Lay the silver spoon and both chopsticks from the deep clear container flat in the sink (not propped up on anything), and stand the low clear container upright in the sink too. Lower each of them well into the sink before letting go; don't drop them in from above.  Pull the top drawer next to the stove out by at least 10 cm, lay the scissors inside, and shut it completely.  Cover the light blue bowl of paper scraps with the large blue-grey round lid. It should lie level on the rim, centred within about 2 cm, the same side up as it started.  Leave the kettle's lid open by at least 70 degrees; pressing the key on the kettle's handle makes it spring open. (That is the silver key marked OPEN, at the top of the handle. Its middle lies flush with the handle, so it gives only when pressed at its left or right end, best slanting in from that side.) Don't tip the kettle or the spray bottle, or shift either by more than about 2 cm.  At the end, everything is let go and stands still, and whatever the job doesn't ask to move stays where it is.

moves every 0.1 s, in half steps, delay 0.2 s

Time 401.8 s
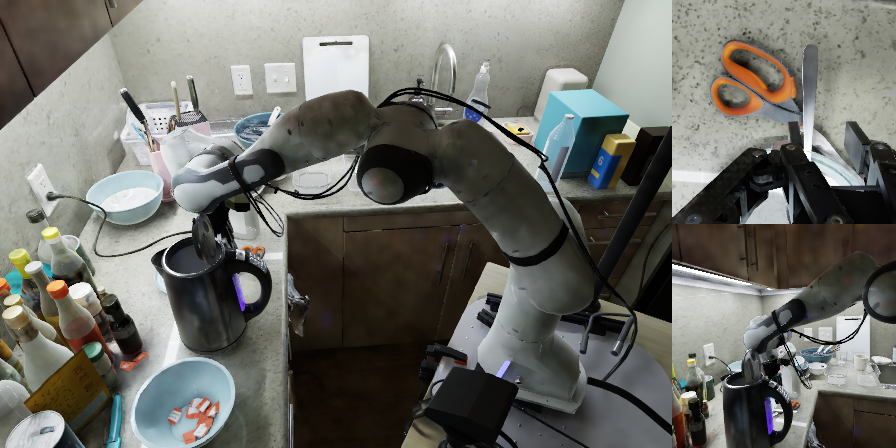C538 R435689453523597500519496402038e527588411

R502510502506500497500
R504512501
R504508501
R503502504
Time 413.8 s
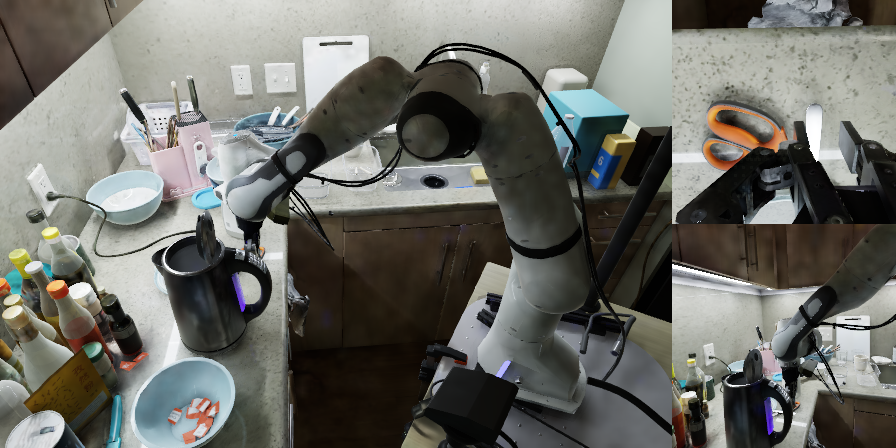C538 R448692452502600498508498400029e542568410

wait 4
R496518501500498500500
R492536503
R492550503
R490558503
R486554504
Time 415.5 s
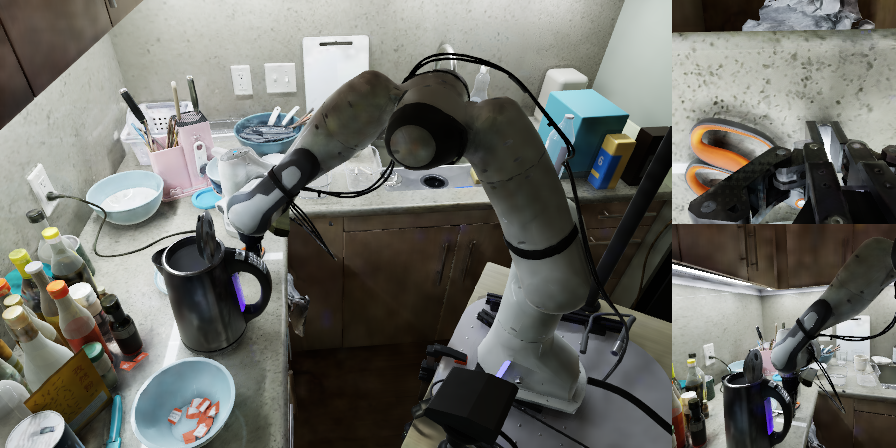C538 R449702452504600498508498400012e538573412

R492504501
R494502501
hold
hold
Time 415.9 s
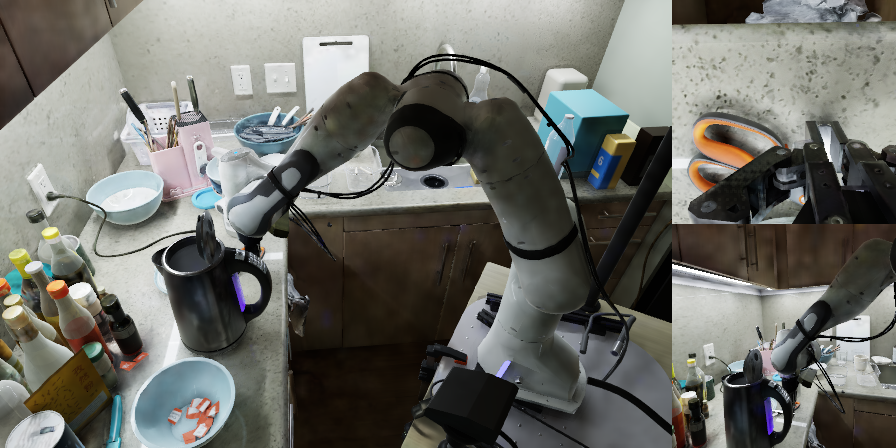C538 R448703453502600499508499400012e537573412

R515462494
R531424488
R558396484498506502490
R592380480496512503490
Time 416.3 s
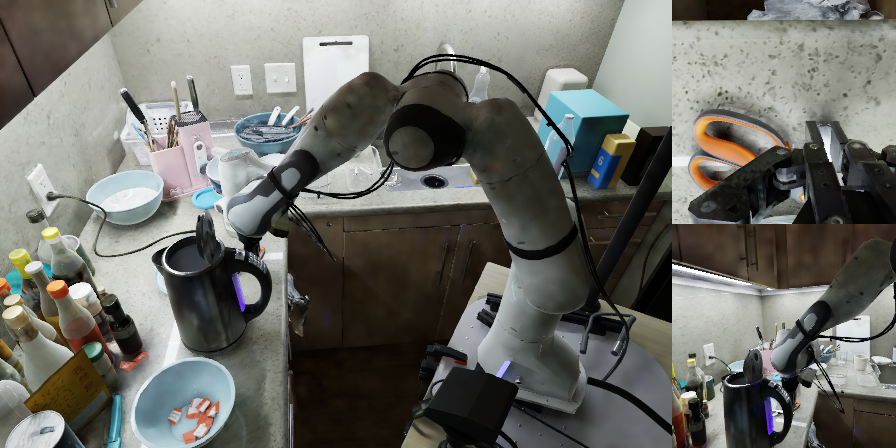C538 R447702453502600499509499400012e538572411

R624378478496516503490
R610410479496516501490
R620418474494518501490
R623420470494520503490
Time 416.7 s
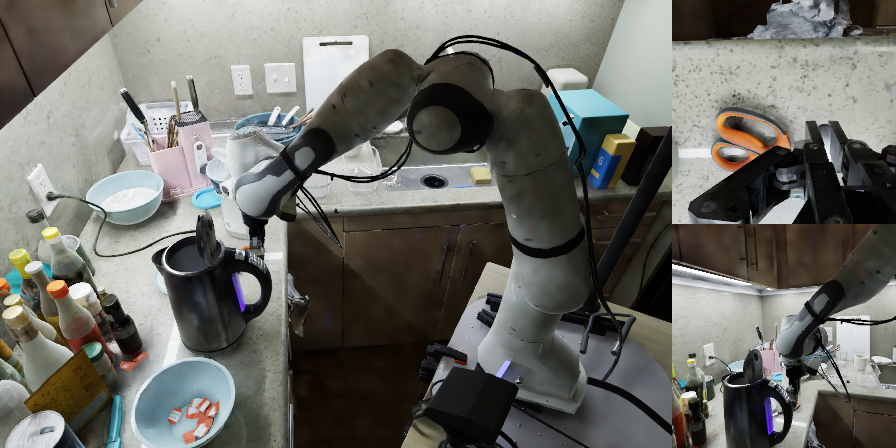C538 R453688453499600500507500400012e547564409

R633414468494524503490
R641404469493526505490
R645398467493526507490
R615424469493520505490
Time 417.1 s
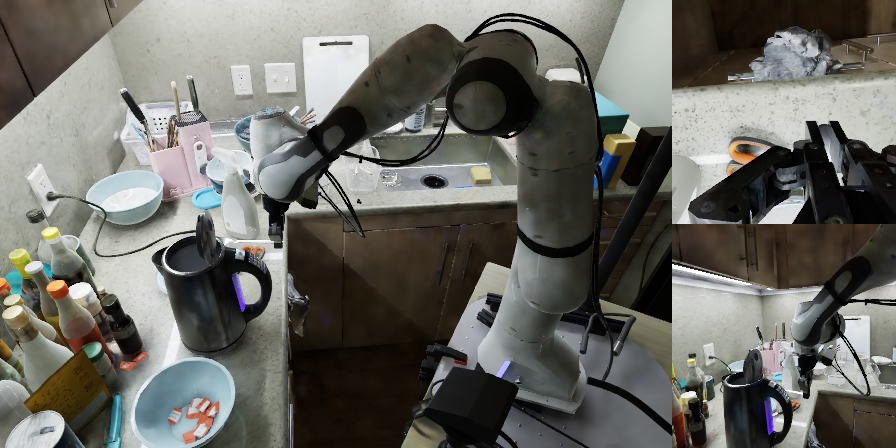C538 R466677453497600500500500400012e560554405

R583452469494514503490
R552480469494510501490
R533496473494508499490
R525502479494508499490
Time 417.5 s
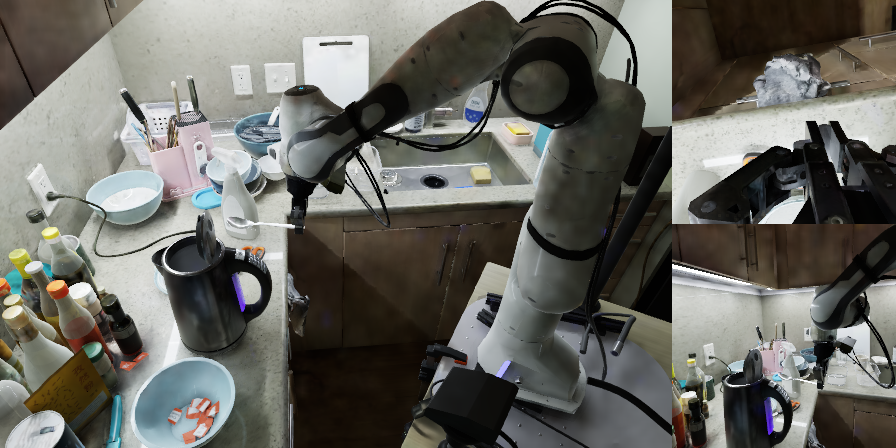C538 R478666452494600499493499400012e575548400

R522502481496508499490
R518498484496506501490
R513494488
R507492491
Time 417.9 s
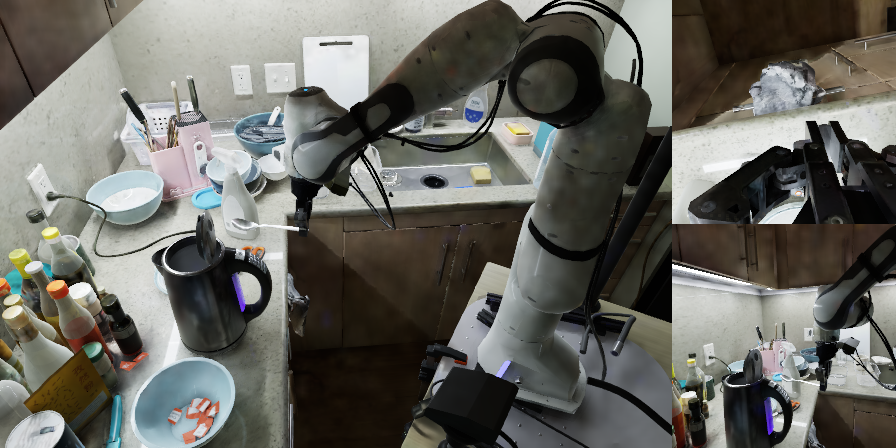C538 R481667450495600498491498400012e577547399

R503494496
hold
hold
R498502502
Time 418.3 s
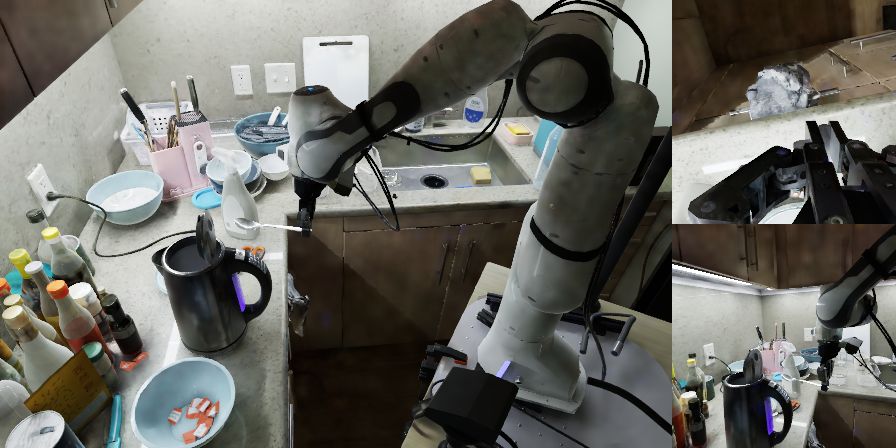C538 R482666448494600497489497401012e579546398

R496502503
R496502503
R496502503
R496502503
R496502503
R496502503
R496502503
R496502503
R496502503
R496502503
R496500503
R496500503
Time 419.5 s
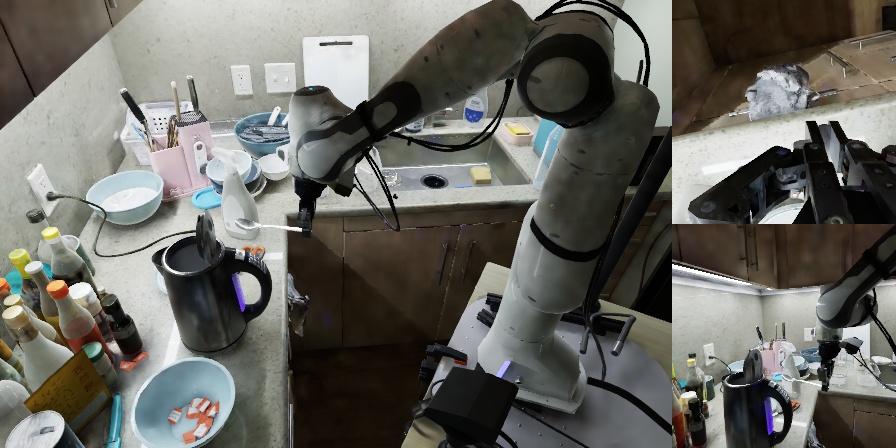C538 R482666448494600497489496401012e579546398

R496498503
hold
hold
hold
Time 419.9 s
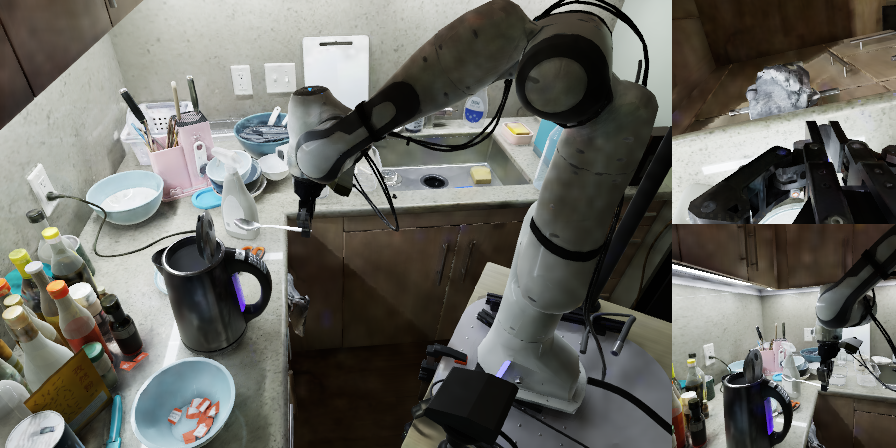C538 R482666449494600497489497401012e579546399

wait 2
R502500512500504498490e496502503
R505498542500516498490e489504509
R510496589500532498490e479508523
R521494646502552498490e469514538
R538494701501572496490e459520558
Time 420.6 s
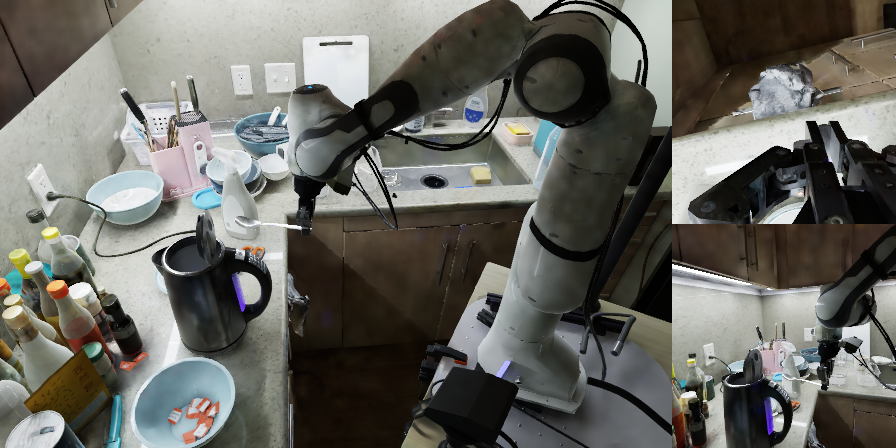C538 R482665451494600497486496401012e578547400

R564498744499588496490e456528580
R593500776499602496490e459538600
R571504701499574496490e468530581
R592508708498580498490e478538594
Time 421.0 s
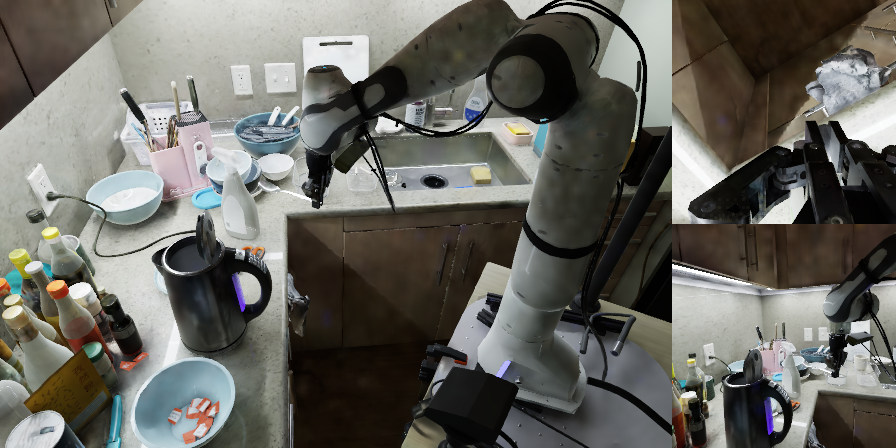C538 R490664480494600500451497413012e574549407

R621510718498592498490e492544606
R674510753496610501490e510554626
R640508693498582500490e511544601
R671512693496586501490e528552607
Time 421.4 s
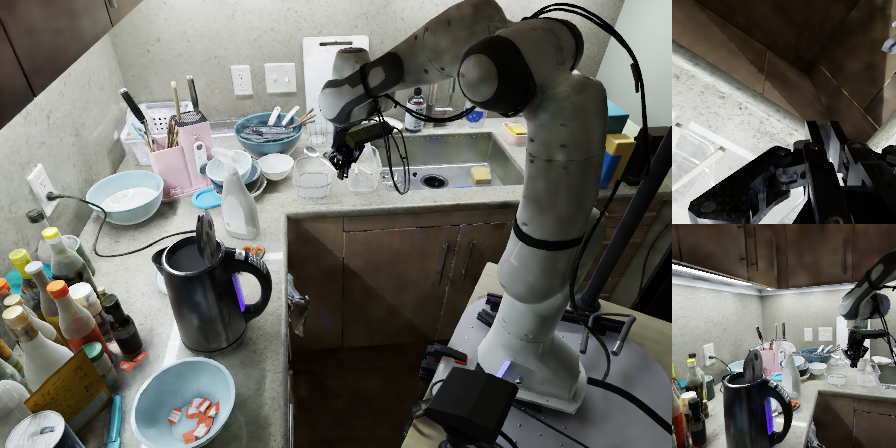C538 R508664514496600502418498443012e572554420

R691516683496594503490e544556607
R730516686496604503490e563564613
R677512638496576503490e554550586
R688514623496572503490e563552580
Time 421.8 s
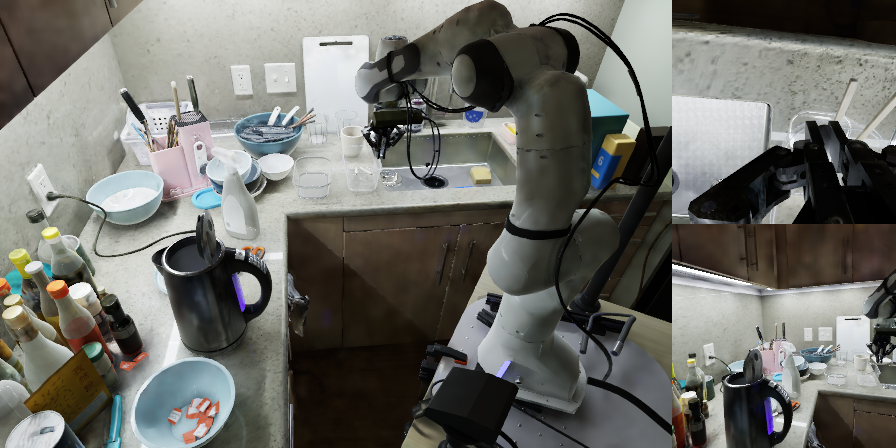C538 R538666544497600503401497487012e576560434

R681514603499572504490e566552570
R683512591499572504490e571550563
R669512575499562504490e568546554
R622508551499544504490e554536539
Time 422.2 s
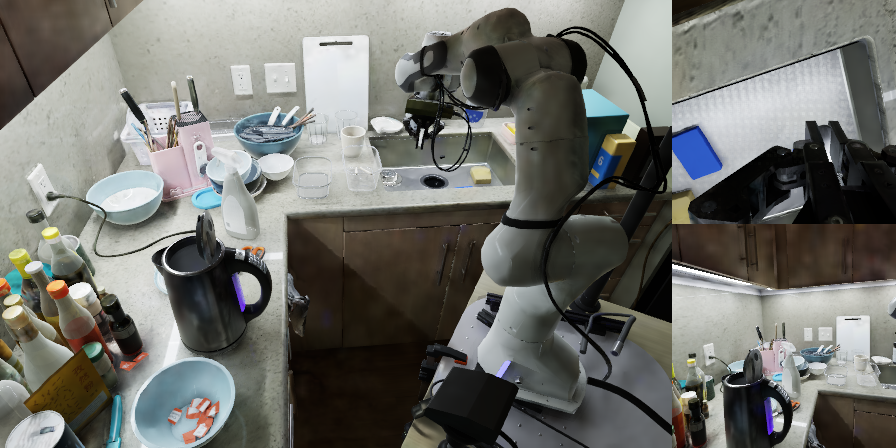C538 R571668562497600503404496527012e585567446

R559504533500526502490e531524524
R511498519500514502490
R489494509500506502490
R489494506
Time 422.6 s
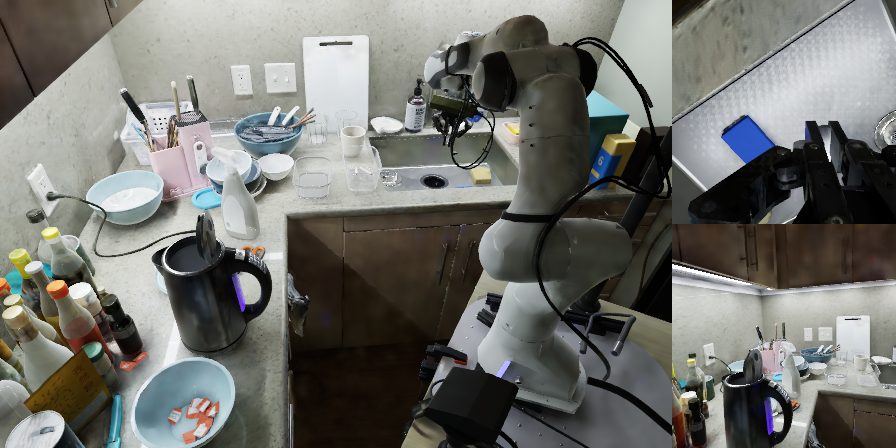C538 R591670569497600504412495547012e593572451

R498494502
R504496501
R506496501
R506498501
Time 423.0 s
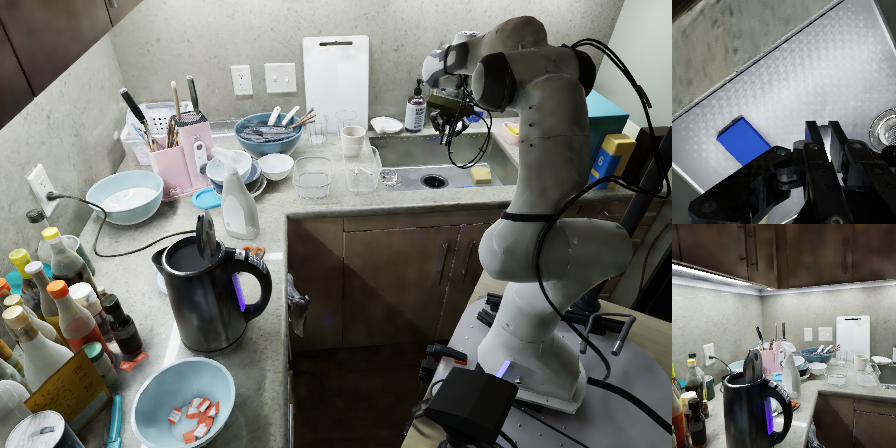C538 R589670570496600504412494548012e593572452

R506500501
hold
hold
hold
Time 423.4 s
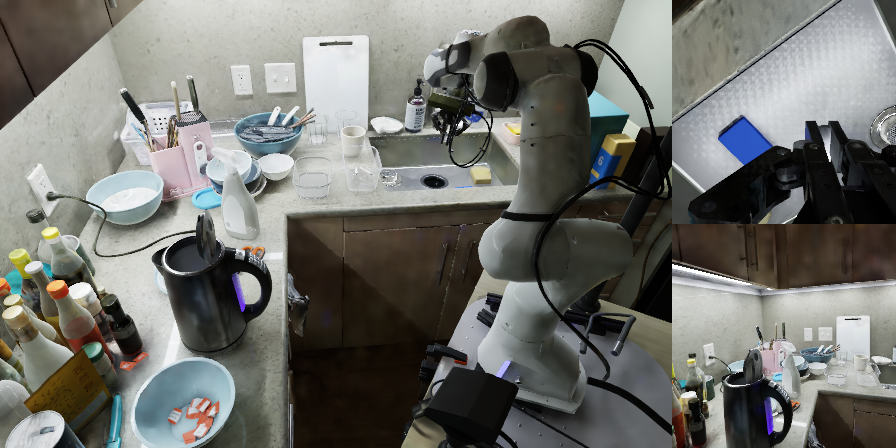C538 R590669570496600504413494549012e594572452

hold
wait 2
R496528501498500500490
R494558503496500501490
R490586503494500501490
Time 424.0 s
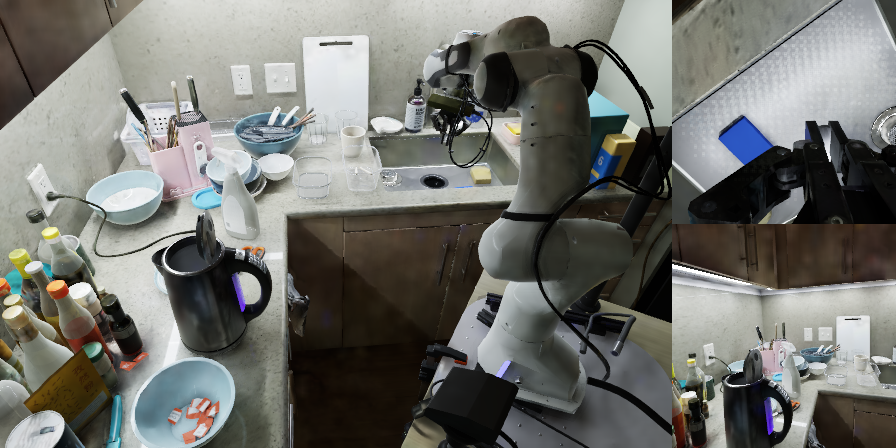C538 R590670570496600504413495548012e594573452

R491576507
R490580513498500500490
R490580515498500500490
R488586518
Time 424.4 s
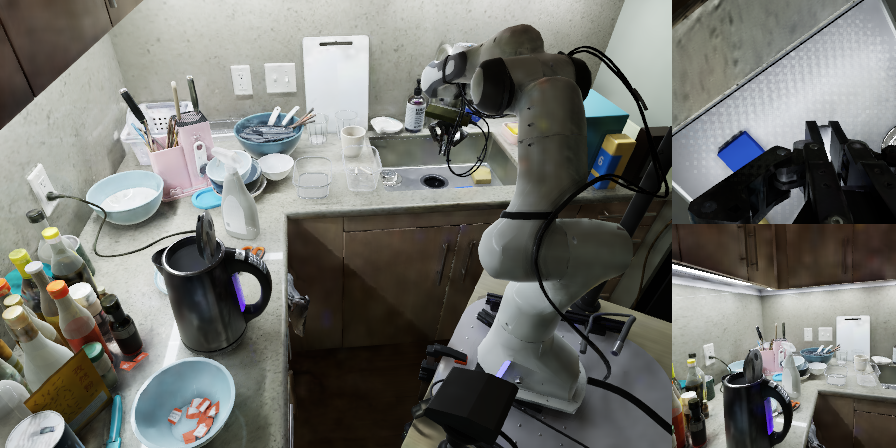C538 R589680569496600499413497548012e594577455

R490568517
R488572518500502500490
R486576516498502500490
R486586518
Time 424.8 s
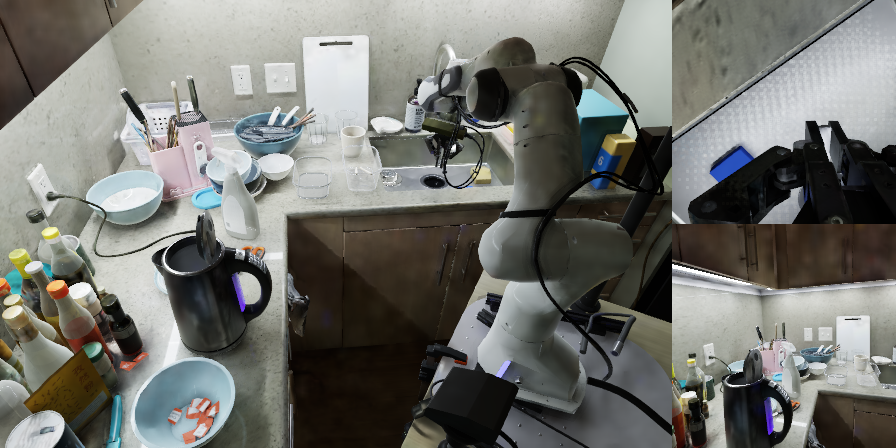C538 R588692569495600497413498549012e593583460

R488570516
R488576518500500500490
R488580518
R488588518
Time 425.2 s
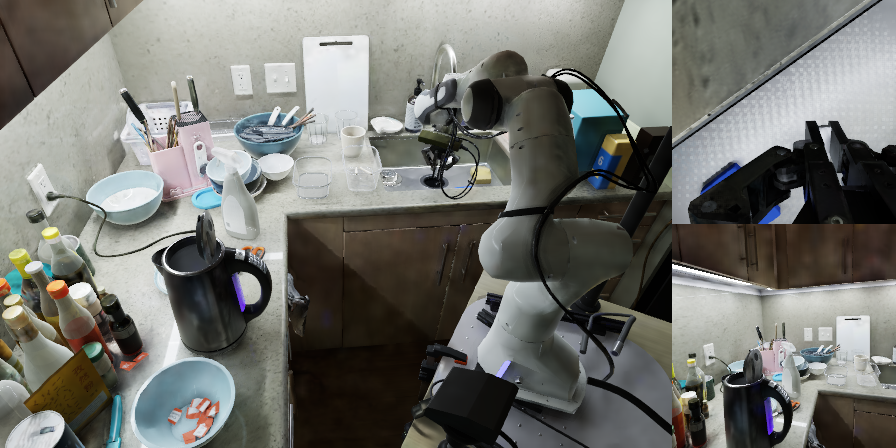C538 R587703569495600494413499549012e593590464

R490570517
R492576515
R494578515504500499490
R494588515
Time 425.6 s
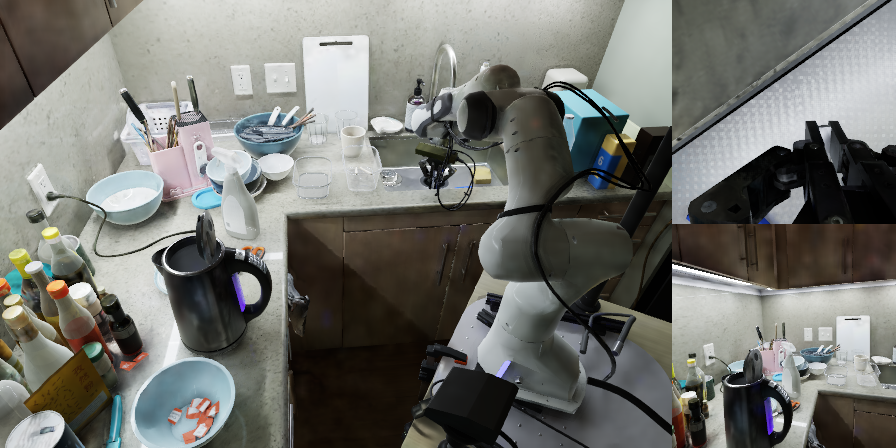C538 R586715570495600492413499549012e593598467

R494570515
R494576517
R494580517
R494568517
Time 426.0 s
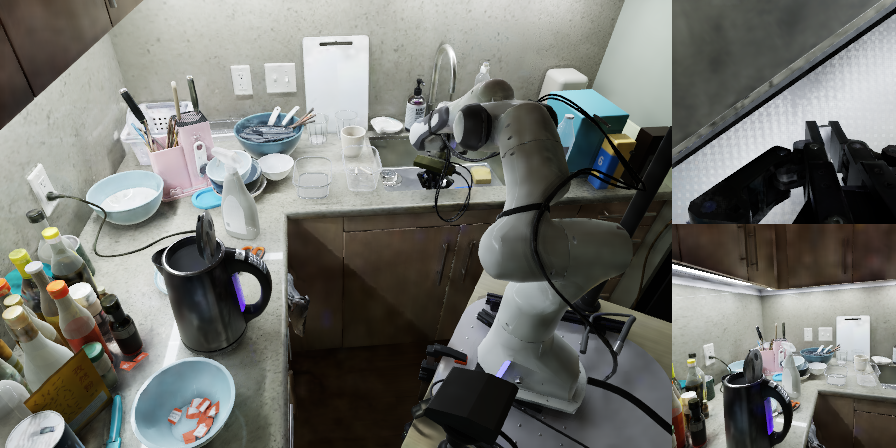C538 R586727570495600492413500549012e593606469

R494560517
R494548517
R494528517504500499518
R494514515504498499518
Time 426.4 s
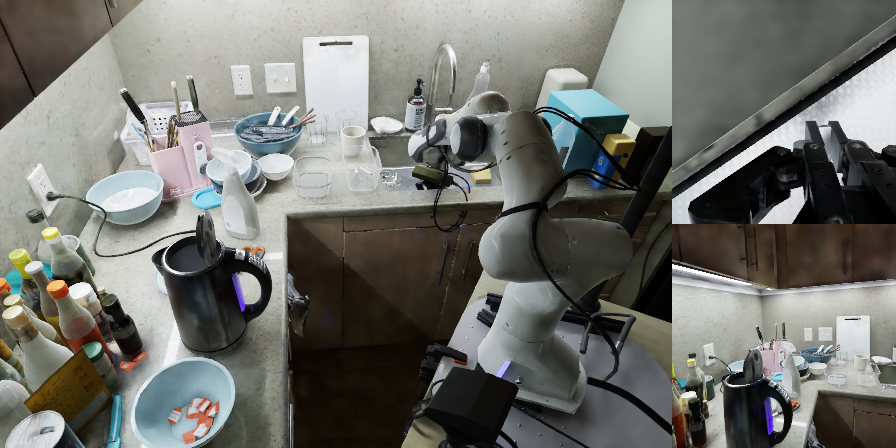C538 R586737570495600492413500549012e593613471

R494504515504498499518
R495500511504498499510
R495500507
R495502505
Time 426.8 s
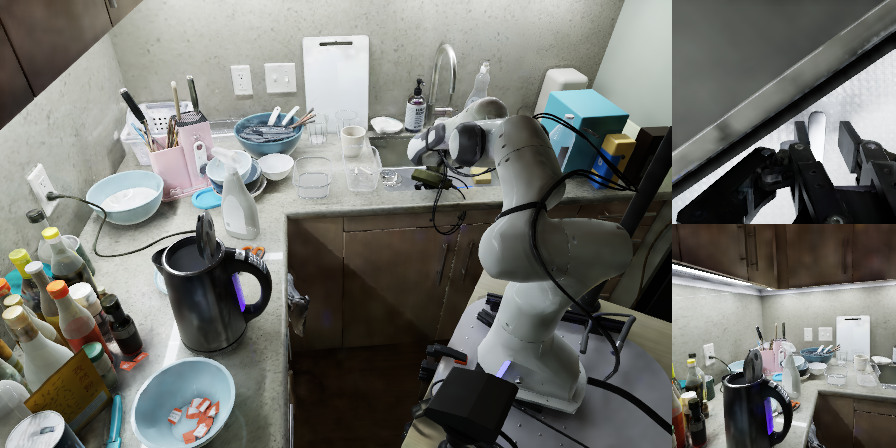C538 R586740571495600492413499549029e593617471

R496504503
R498504502
R501502504
R502502502
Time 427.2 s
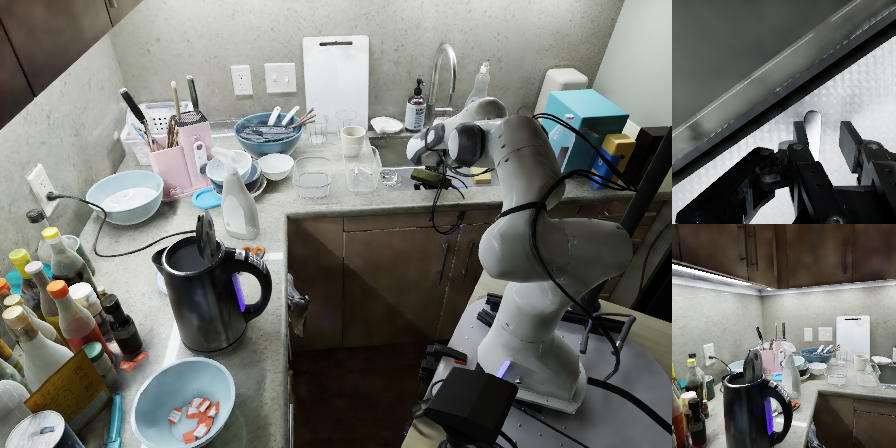C538 R585739571495600493413499549030e592617471

R504500501
R504500499
R504452497
R501404496
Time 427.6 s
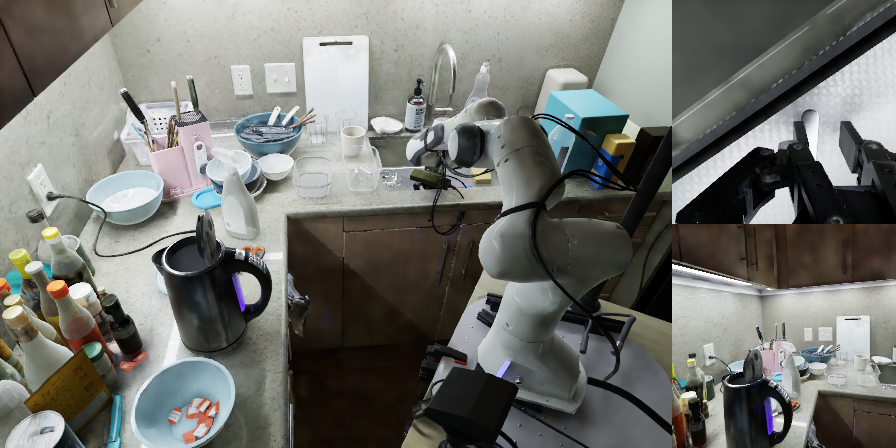C538 R585740572495600494413499549030e592616471

R499360492
R500330482
R498318466494500501500
R496320454494500501500
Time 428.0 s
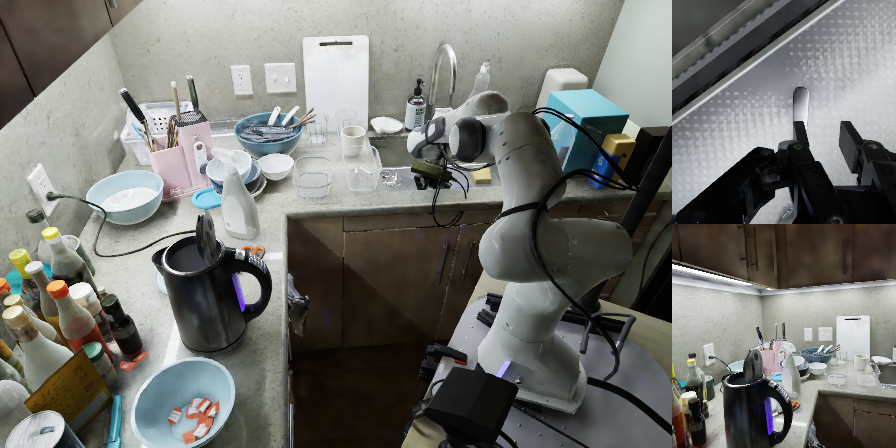C538 R585730575495600497413498549030e592611470

R490328441496498499540
R485336433498496498540
R476344423501492496540
R469348415505490495540
